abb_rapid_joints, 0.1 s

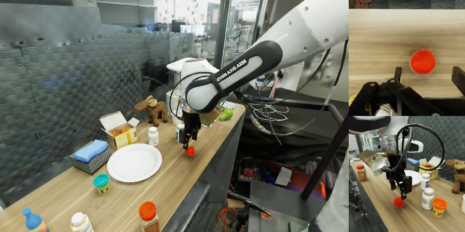R joints -8 -1 -6 -133 -1 132 -6, 490 -121 69, -1 0 -100, 14 99 0, 67. Camera 301 429 530, 37 -79 -49, -90 -43 0
MoveAbsJ [-8.0,-0.7,-5.8,-133.2,-0.9,132.2,-5.5], vmax, fine, tool0;
g_MoveTo 67.4;

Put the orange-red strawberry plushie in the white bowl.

MoveAbsJ [-8.0,-0.5,-5.8,-133.2,-0.8,132.5,-5.6], vmax, fine, tool0;
g_MoveTo 67.7;
